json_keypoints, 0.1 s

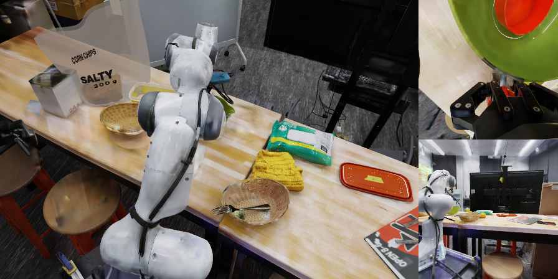R 549 477 22, -15 2 -99, -96 21 16, 28. Camera -107 -268 828, 49 49 -72, 72 -69 2
{"arm": {"points": [567.1, 474.6, 141.0, 571.9, 471.7, 18.7, 525.2, 482.0, 26.2]}}

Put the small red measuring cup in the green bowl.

{"arm": {"points": [567.0, 474.1, 141.0, 571.8, 471.5, 18.7, 524.8, 481.8, 26.3]}}
